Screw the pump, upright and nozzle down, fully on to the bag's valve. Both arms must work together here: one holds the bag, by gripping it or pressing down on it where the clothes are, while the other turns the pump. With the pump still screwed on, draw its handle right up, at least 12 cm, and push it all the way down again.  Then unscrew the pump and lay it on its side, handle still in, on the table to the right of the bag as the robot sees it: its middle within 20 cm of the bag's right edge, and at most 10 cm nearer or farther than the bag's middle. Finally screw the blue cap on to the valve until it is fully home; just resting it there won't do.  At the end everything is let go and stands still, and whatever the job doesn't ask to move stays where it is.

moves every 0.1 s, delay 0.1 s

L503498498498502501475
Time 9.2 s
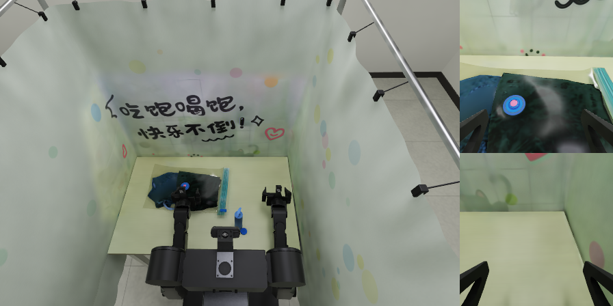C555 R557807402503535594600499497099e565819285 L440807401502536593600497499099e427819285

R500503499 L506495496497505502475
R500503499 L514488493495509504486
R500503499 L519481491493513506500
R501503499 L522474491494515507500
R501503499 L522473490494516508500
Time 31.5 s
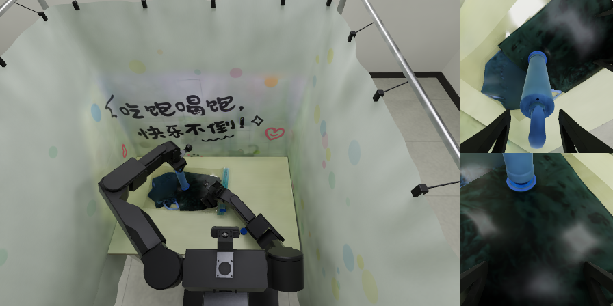C555 R462832406439568541554498584099e552807337 L428788420499600500572501430051e390711358

R520544487492501491500 L501497499
R520544487492501491500 L501498499
R520545487492501491500 L500498499
R520544487492501491500
R520544487492501491500
R520544487492501491500
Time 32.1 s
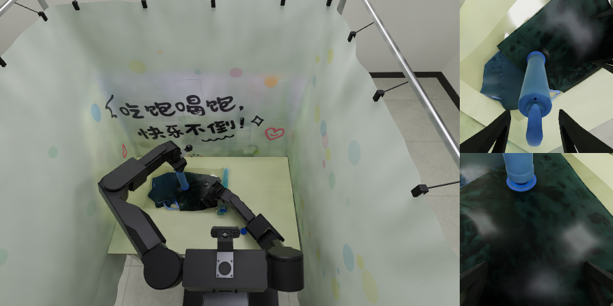C555 R462832406439568541554498584099e552807337 L428787420499600500572500430051e390710358

R520544487492501491500
R520545487492501491500 L500500500500500500460
R520545487492501491500 L500500500500500500460
R520544487492501491500 L500500500500500499463
R520545487492501491500 L500500500500500500483
R520544487492501491500 L499500500500499500488
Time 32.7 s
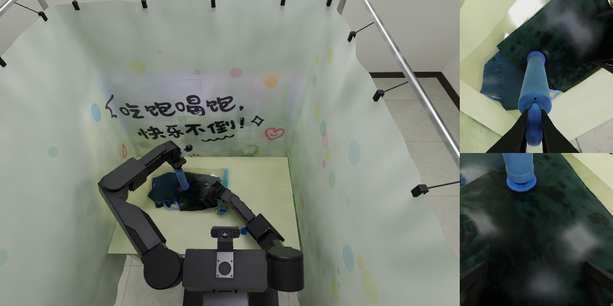C555 R462832406439568541554498584099e552807337 L428787420499600500572500430013e390710358

R520544487492501491500 L500500500500500500488
R520544487492501491500 L500500500500500500488
R520544487492501491500 L500492500
R520545487492501491500 L500483500
R520544487492501491500 L500468500
R520544487492501491500 L499459501
R520545487492501491500 L499454501
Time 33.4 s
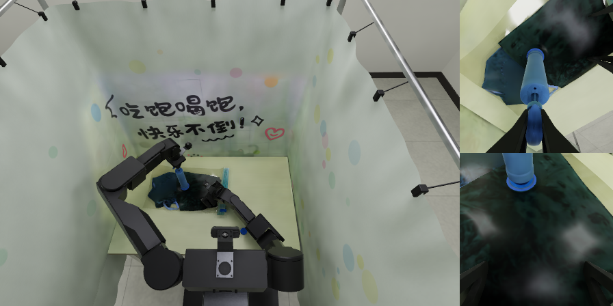C555 R462831406439568541554498584099e552807337 L428778419498600498572500431013e390705356

R520545487492501491500 L499453502e502472490
R520545487492501491500 L499453503e504471490
R520545487492501491500 L500452504
R521545487492501491500 L501465503
R521545488492502491500 L501472503
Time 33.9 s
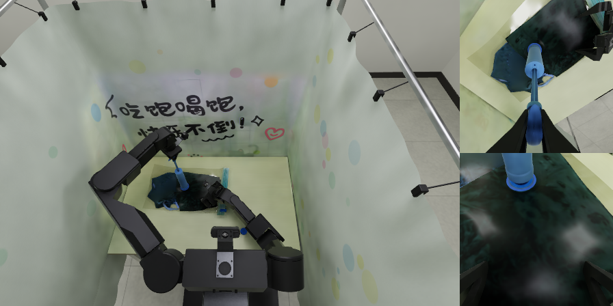C555 R462831405439568540554498584099e552807337 L428758418499600498572499431013e390695352

R521545488492502491500 L502483504e507487498
R520545487492501491500 L502490504e506489499
R520545487492501491500 L503495503
R521545488492502491500 L502498503
R521545488492502491500 L502497503
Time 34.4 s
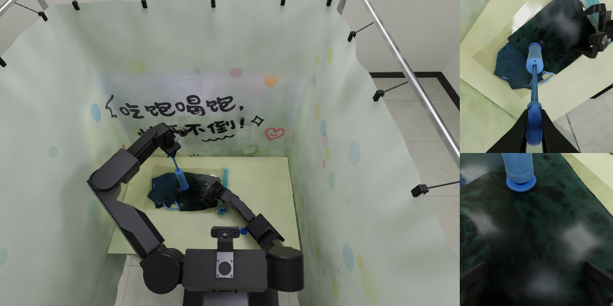C555 R462831405439568540554498584099e552807337 L428754419499600498572499431013e391692351

R520545487492501491500 L502497503
R521545487492501491500 L502497503
R521544488492501491500 L501497502
R521545488492502491500 L500498502
R521545488492502491500
R521545487492501491500
R520545487492501491500
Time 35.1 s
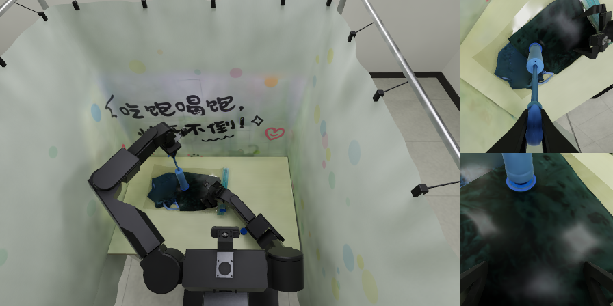C555 R462831405439568540554498584099e552807337 L428754419499600498572500431013e392692352

R521545488492502491500
R521545488492502491500
R520545487492501491500 L500511500
R520545487492501491500 L500522500
R521545487492501491500 L500536498
R521545488492502491500 L499547496
R521544488492502491500 L498551494
R520544487492501491500 L498549493
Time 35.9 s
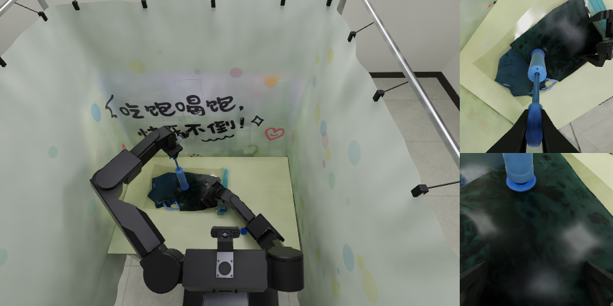C555 R462832406439568541554498584099e552807337 L429764421500600502572501431013e392696354

R520544487493501491500 L498548493
R520544487493501491500 L498548493
R520545487492501491500 L498545494e494529507
R520545487492501491500 L498543494e494530507
R520544487492501491500 L499535493
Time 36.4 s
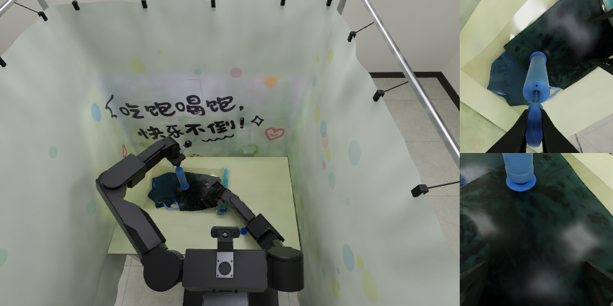C555 R462832406439568541554498584099e552807337 L429783421499600501571502430013e392704357

R520544487492501491500 L500522493
R520544487493501491500 L500513494
R520544487493501491500 L499511494
R520544487492501491500 L499510495499500500540
R520544487492501491500 L499510495499500500540
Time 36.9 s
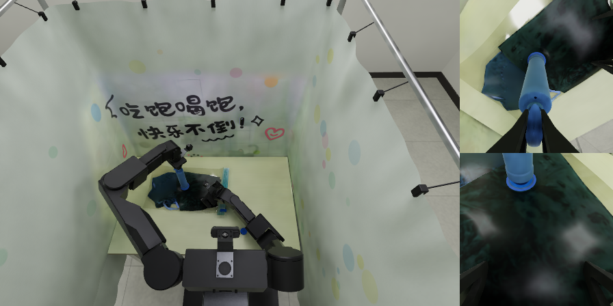C555 R462832406439568541554498584099e552807337 L429786421499600501572501430020e391708358

R520544487492501491500 L499509494498501500536
R520544487492501491500 L499508494498500500516
R520544487493501491500 L498506496
R520544487493501491500 L498502498
R520545487492501491500 L499501498
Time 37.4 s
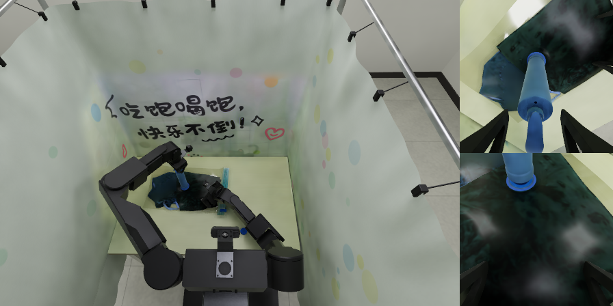C555 R462832406439568541554498584099e552807337 L428788420499600500572501431055e391709359

R520544487492501491500
R520544487492501491500 L501508499
R520544487492501491500 L500514500
R520544487492501491500 L500518499
R520544487492501491500 L500517500
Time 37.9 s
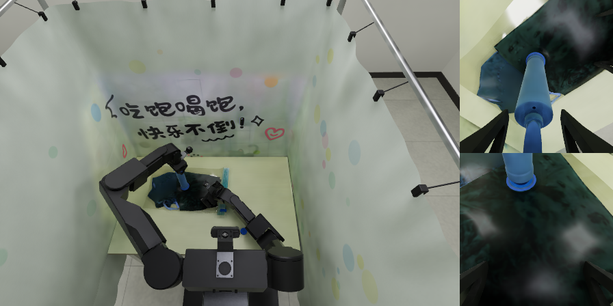C555 R462832406439568541554498584099e552807337 L428793419500600500572500430055e391711359

R520544487493501491500 L500514500e499512503
R520544487493501491500 L500511501e499512502
R520544487492501491500 L503507501
R520545487492501491500 L499504503
R520544487492501491500 L499505503
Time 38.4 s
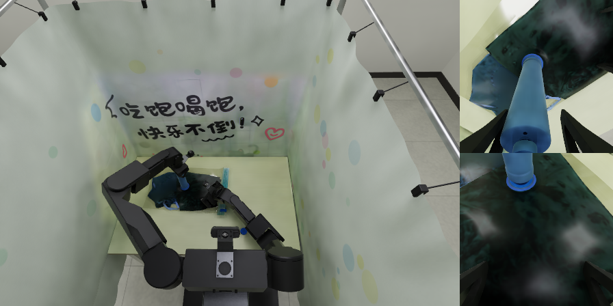C555 R462832406439568541554498584099e552807337 L429798418499600499571500430055e391716360

R520544487492501491500 L499507502
R520544487492501491500 L499509501
R520544487492501491500 L499509501
R520544487493501491500 L499508500
R520544487492501491500 L499507500
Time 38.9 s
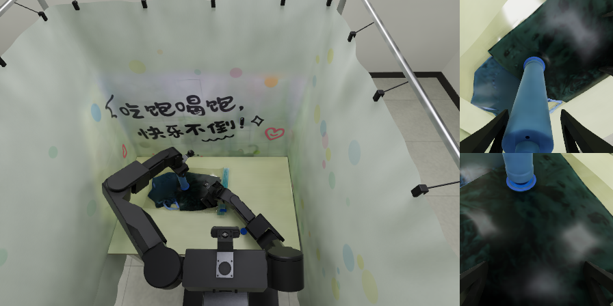C555 R462832406439568541554498584099e552807337 L429798419500600501571500430055e391716360

R520544487492501491500 L498507499
R520544487493501491500 L498507499
R520544487492501491500 L498507499
R520545487492501491500 L499507499
R520544487492501491500 L498507499
R520544487492501491500 L498507499
R520544487493501491500 L498503501499500501491
R520544487493501491500 L496500503499500501491
R520544487492501491500 L497500503499499500460
R520545487492501491500 L499500502499499500460
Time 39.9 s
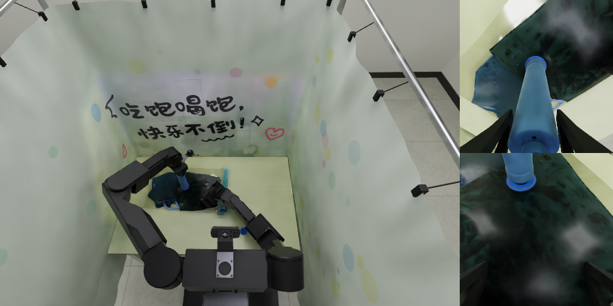C555 R462832406439568541554498584099e552807337 L428798420500600500572500430040e391716360

R520544487492501491500 L500501501500500501461
R520544487492501491500 L499501501500500501461
R520544487492501491500 L501501501499500500461
R520544487492501491500 L501501501499497500490
R520544487493501491500 L500501502500494500490
R520544487492501491500 L500500501500489500490
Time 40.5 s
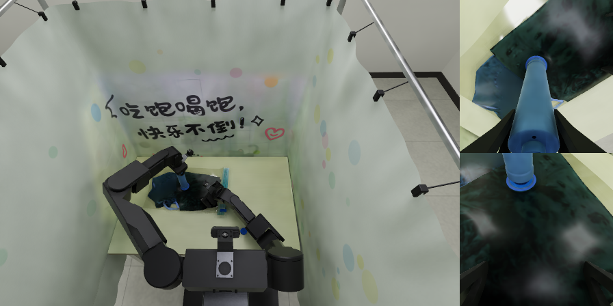C555 R462832406439568541554498584099e552807337 L428798420500600500574500432040e391716360

R520545487492501491500 L500500500500487500490
R520544487492501491500 L500500499500485500490
R520545487492501491500 L500500499500481500490
R520545487492501491500 L501500499500481500490
R520544487492501491500 L501500499500482500490
